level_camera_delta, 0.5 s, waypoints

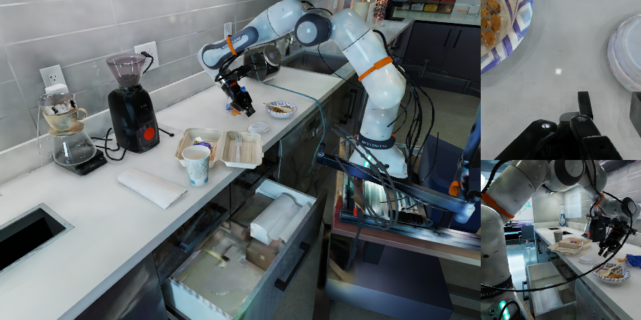R 46 586 1265, 62 71 -32, -46 0 -89, 30. Camera 630, 0 56 83, 100 0 0

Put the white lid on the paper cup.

R512451449531499560555
